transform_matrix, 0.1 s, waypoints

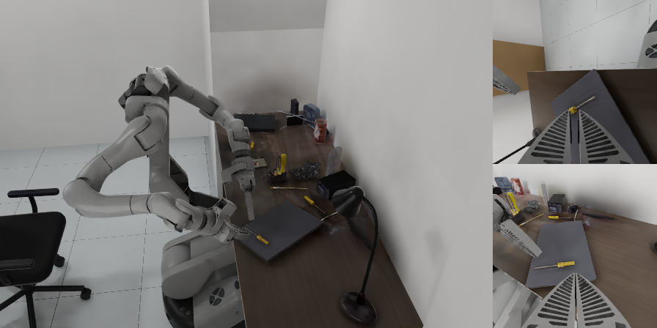R 287 -401 141, 66 35 -67, 47 -88 0, 0. L 330 -248 88, 6 -73 -68, 5 68 -73, 12. Camera 122 -1543 1239, 12 82 -56, 99 -14 0
right matrix: 0.590 0.468 0.658 0.287 0.315 -0.884 0.347 -0.401 0.744 0.002 -0.669 0.141; gripper: 0.000
left matrix: -0.997 0.049 0.056 0.330 -0.008 0.680 -0.733 -0.248 -0.074 -0.732 -0.678 0.088; gripper: 0.012

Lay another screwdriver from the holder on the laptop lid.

right matrix: 0.588 0.474 0.655 0.288 0.316 -0.880 0.354 -0.401 0.745 -0.001 -0.667 0.142
left matrix: -0.990 -0.108 0.091 0.326 -0.139 0.617 -0.775 -0.243 0.028 -0.780 -0.625 0.091
